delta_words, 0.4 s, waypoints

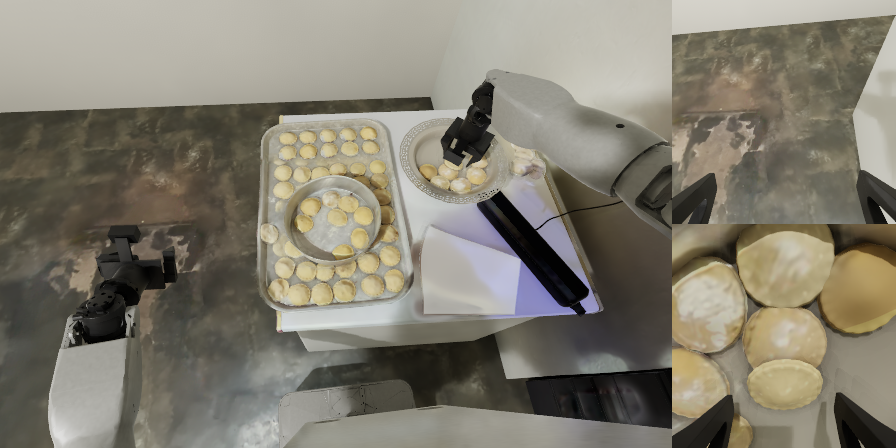R 333 706 562, -2 100 -3, -81 0 59, 62. L -393 669 270, -15 60 79, 99 13 9, 89. Base. Head -6 63. Camera 814, 1 89 45, 100 -1 0

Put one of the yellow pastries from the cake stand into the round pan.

R down 22 tipaway 0 open 1 L right 0 tipaway 0 B500500500
